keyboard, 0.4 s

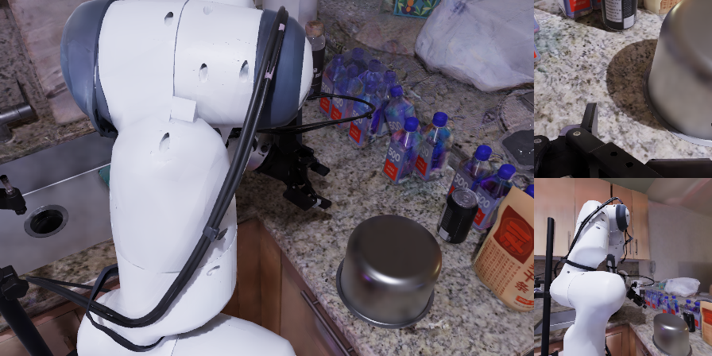R 125 760 699, 81 59 -4, -5 -1 -100, 88. Camera 921, 0 72 69, 100 0 0

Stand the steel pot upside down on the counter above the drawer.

esc
